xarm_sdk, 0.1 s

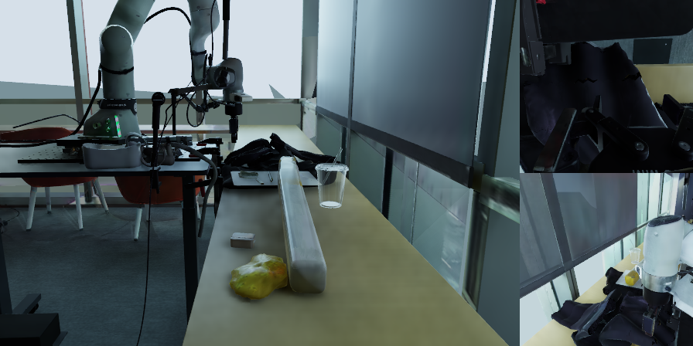R 400 249 104, 1 0 -100, -1 100 0, 82. Camera 512 -1566 365, 0 98 -22, 100 0 0
arm.set_servo_cartesian([399.6, 249.3, 103.9, 179.7, 0.4, -179.5])
arm.set_gripper_position(785)

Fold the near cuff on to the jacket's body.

arm.set_servo_cartesian([398.2, 247.0, 100.0, 179.9, 0.1, -179.1])
arm.set_gripper_position(760)
